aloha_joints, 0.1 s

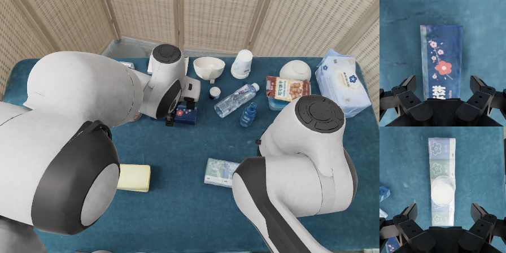R joints 11 -29 3 -162 2 133 62, 331 -169 196, -1 -1 -100, -100 8 1, 85. L joints -13 27 -2 -125 3 151 29, 536 97 29, -1 0 -100, -100 3 1, 85. Camera 159 8 857, 37 3 -93, 10 -99 1
[-0.228, 0.467, -0.043, -2.176, 0.045, 2.632, 0.509, 1.00, 0.191, -0.513, 0.059, -2.834, 0.032, 2.317, 1.082, 1.00]

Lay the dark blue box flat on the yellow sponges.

[-0.231, 0.498, -0.039, -2.170, 0.051, 2.664, 0.504, 0.53, 0.191, -0.513, 0.059, -2.834, 0.032, 2.317, 1.082, 1.00]
